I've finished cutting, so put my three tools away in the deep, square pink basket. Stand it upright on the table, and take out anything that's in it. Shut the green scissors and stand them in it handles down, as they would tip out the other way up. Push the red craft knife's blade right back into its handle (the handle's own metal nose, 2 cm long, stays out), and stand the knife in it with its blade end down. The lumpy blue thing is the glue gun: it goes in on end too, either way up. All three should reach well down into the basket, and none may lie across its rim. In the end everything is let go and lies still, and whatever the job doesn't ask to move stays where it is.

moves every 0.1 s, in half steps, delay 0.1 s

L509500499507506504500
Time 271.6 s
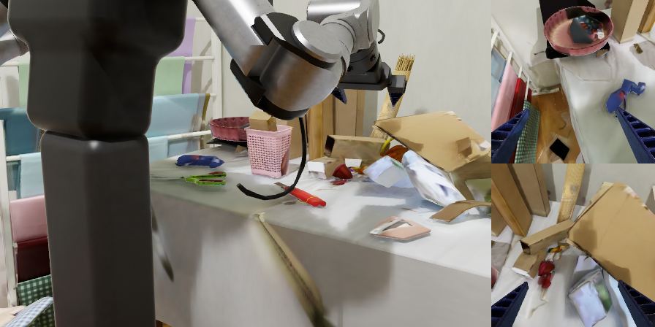C512 R568532559534556576591500459104e517508451 L429532638567556549557504418103e340509559

L518500498514510509500
L536500493524520517500
L549500492530528523500
L556500490535532527500
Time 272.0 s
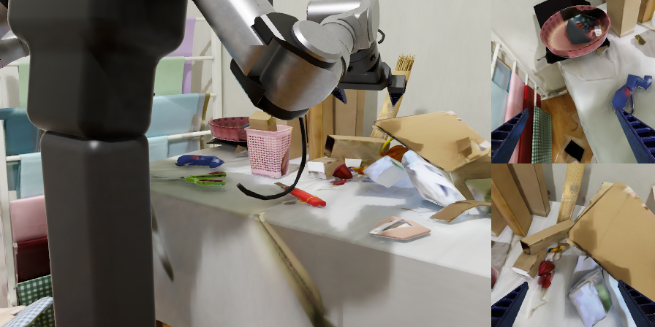C512 R568532559534556576591500459104e517508451 L433533638566556550548520415103e341509562

L558500490538534530500
L560502487536534529500
L560500485536534529500
L558502484536534529500
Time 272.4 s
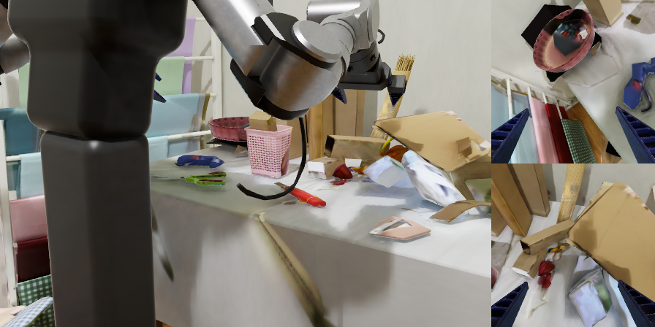C512 R568532559534556576591500459104e517508451 L444533637565557550519552417103e344510572

L560502485536536529500
L559504482536534529500
L558504484538532530500
L560506480538534532500
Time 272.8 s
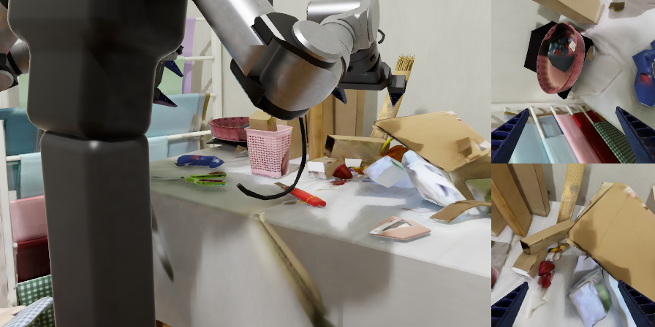C512 R568532559534556576591500459104e517508451 L456534635565557551486574434103e351511583

L557506481536534531500
L556504479536534531500
L556504479538532532500
L558506478536532531500
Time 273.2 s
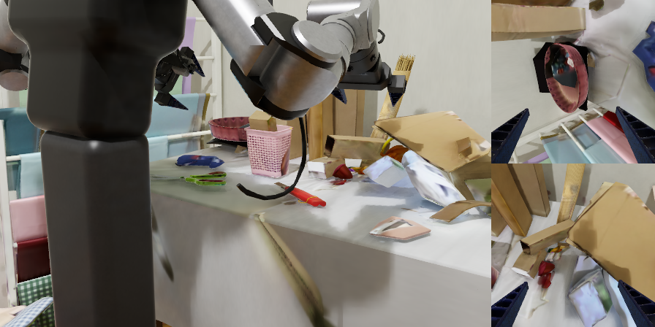C512 R568532559534556576591500459104e517508451 L467534631564558551455581463103e361510594

L560506474535534533500e566476561
L558504471535532533492e571468564
L557504471537534534492
L558506465535534533494
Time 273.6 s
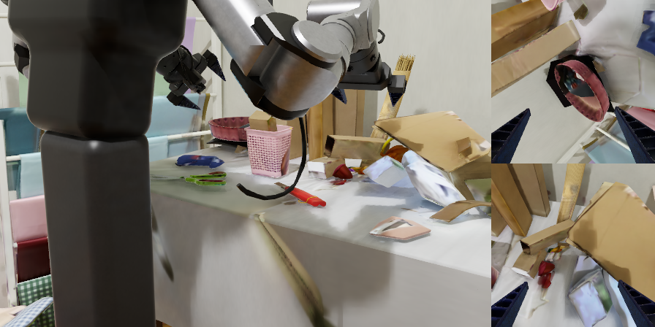C512 R568532559534556576591500459104e517508451 L479535625561560551431572498099e376507605

L557508462535532535500
L558508454534532537500e610450544
L558506448534532537500e624424546
L559504438536532538500
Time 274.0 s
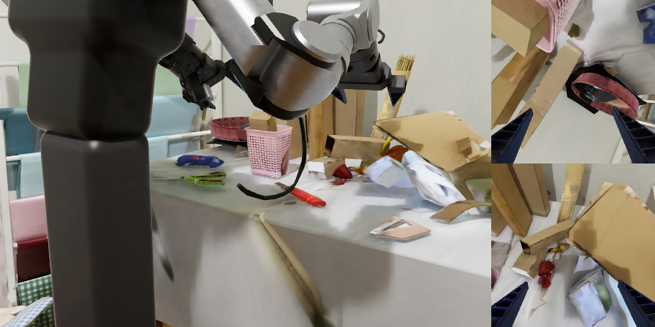C512 R568532559534556576591500459104e517508451 L490537616558563552418549531095e396501611

L559508427535530539500
L551510414528524537500e652436469
L544508409523516533500e641446447
L530504430513510523500
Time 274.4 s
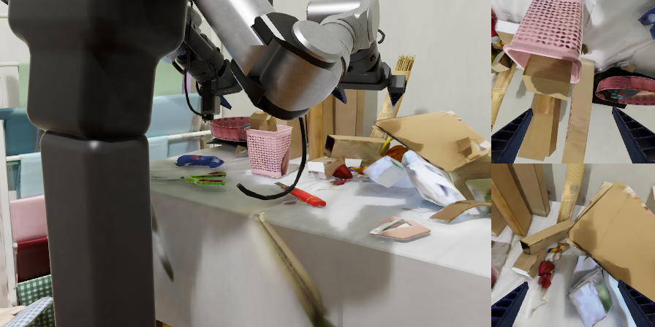C512 R568532559534556576591500459104e517508451 L501540599550567555417517554095e424488610

L518502453506504513500
L504502482502498505500
L503498492e515482494
Le508480501
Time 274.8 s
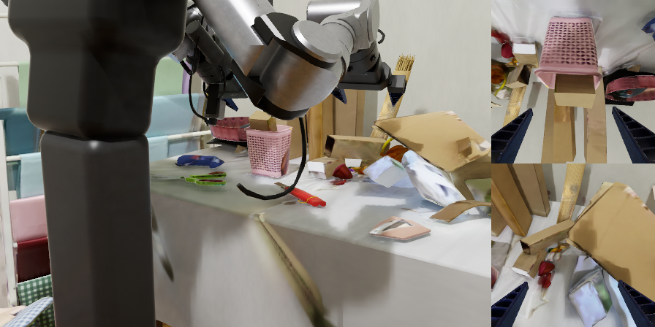C512 R568532559534556576591500459104e517508451 L504541591545569556418508557095e436486602

L503498503
hold
hold
hold
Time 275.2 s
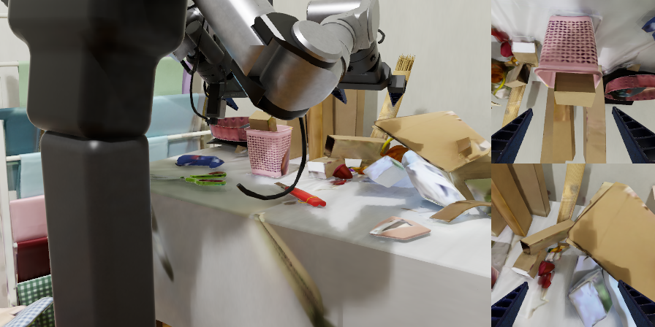C512 R568532559534556576591500459104e517508451 L504541591545569557418507557095e437483603

hold
L501508509499504502500
L505514516499508504500
L516530529499506504500e495472513
L526546534e507474504
L527536539
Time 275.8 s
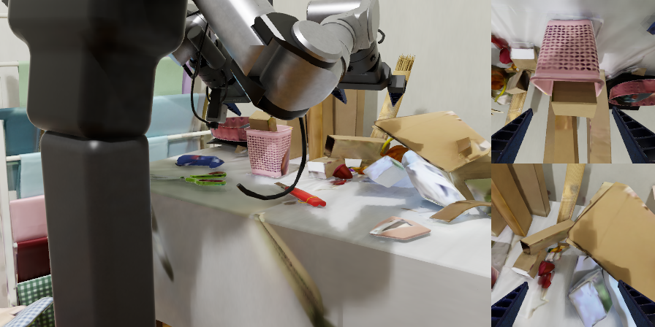C512 R568532559534556576591500459104e517508451 L507546594546571554420507560095e436481605

L521530531
L515522518e513482494
L509520511e517472493
L510504508503502499460
